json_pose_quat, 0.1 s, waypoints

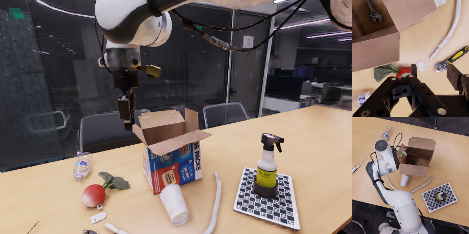R 585 371 335, 1 0 -100, -95 32 -1, 50. Camera 70 440 512, 88 -38 -30, -40 -92 -2
{"arm": {"position": [0.585, 0.371, 0.335], "rotation": [0.002, -0.582, 0.813, -0.003], "gripper": 0.050}}

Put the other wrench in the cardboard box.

{"arm": {"position": [0.557, 0.403, 0.319], "rotation": [0.011, -0.552, 0.833, -0.012]}}
